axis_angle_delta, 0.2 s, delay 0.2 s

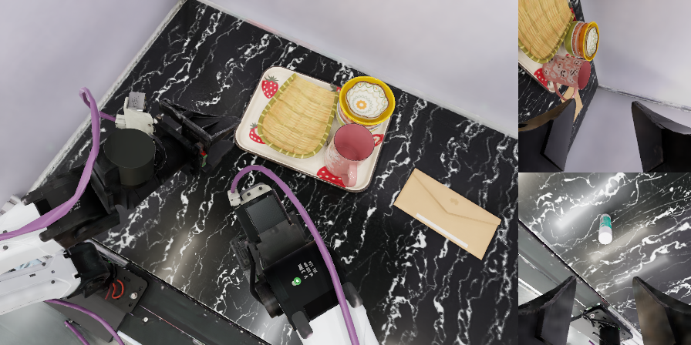R 184 -16 169, 13 20 -97, 82 -57 -1, 59. L 331 161 259, 93 -14 -35, 34 -8 94, 60. Camera 148 1 766, 28 15 -95, 47 -88 0

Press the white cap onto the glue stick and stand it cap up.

done
